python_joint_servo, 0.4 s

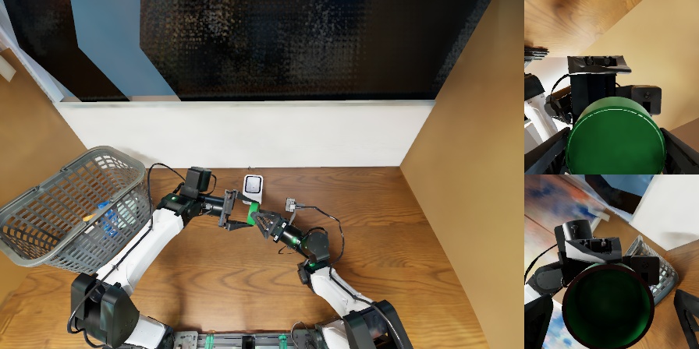R joints 17 73 25 66 -40 70, 294 -41 322, 50 83 23, 57 -12 -81, 97. L joints -21 91 79 -34 67 -99, 298 -23 325, -6 -96 -29, 77 -22 60, 66. Camera -49 -47 916, 64 -1 -77, -2 -100 0
right.servo_j([0.299, 1.276, 0.429, 1.160, -0.706, 1.223])
right.gripper.move(0.097)
left.servo_j([-0.364, 1.586, 1.384, -0.589, 1.170, -1.721])
left.gripper.move(0.066)

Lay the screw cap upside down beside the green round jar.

right.servo_j([0.296, 1.284, 0.435, 1.177, -0.714, 1.220])
left.gripper.move(0.056)
